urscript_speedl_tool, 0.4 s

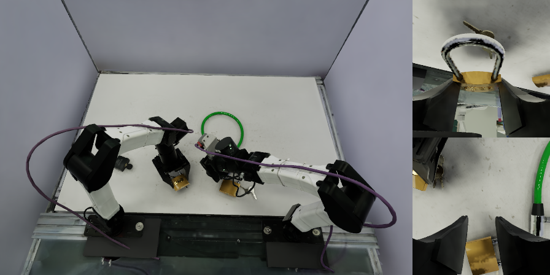R 15 844 393, -58 71 41, 59 1 81, 38. L -109 873 357, 11 97 -22, 86 2 51, 57. Camera 925, 0 85 53, 100 1 0

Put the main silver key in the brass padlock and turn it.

speedl(in_tool([0.036, -0.079, 0.077, -0.01, 0.00, -0.01]), a=5) # right
rq_move(133) # right
speedl(in_tool([0.089, 0.051, -0.018, -0.06, 0.00, -0.26]), a=5) # left
rq_move(209) # left
